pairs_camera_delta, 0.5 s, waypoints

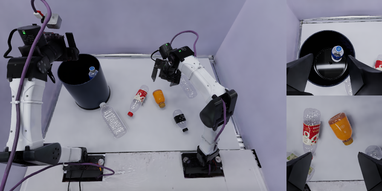R 107 -78 809, -7 16 98, 96 27 3, 87. L -314 -191 624, 2 -59 81, 100 3 0, 65. Camera 856, 1 -52 -85

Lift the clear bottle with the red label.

R: position x=-125 y=+66 z=+40 rotation rx=-4.7 ry=+12.0 rz=+6.4 | L: position x=-13 y=+59 z=+8 rotation rx=-15.1 ry=-2.2 rz=-5.4 grip=+1
